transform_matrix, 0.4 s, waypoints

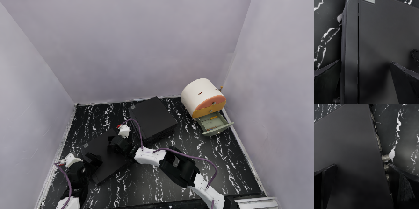R 370 210 44, 70 51 -50, 32 -85 -42, 85. L 274 332 47, 83 25 -49, 49 -76 44, 86. Camera -48 -33 873, 65 -2 -76, -7 -100 -3
right matrix: 0.639 0.319 0.700 0.370 -0.135 -0.849 0.510 0.210 0.757 -0.421 -0.500 0.044; gripper: 0.085
left matrix: 0.261 0.485 0.835 0.274 0.601 -0.758 0.253 0.332 0.756 0.436 -0.489 0.047; gripper: 0.086

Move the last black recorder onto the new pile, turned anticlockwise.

right matrix: 0.682 0.400 0.612 0.351 -0.119 -0.766 0.632 0.224 0.721 -0.504 -0.475 0.058; gripper: 0.084
left matrix: 0.140 0.527 0.838 0.285 0.651 -0.687 0.323 0.324 0.746 0.500 -0.439 0.053; gripper: 0.084
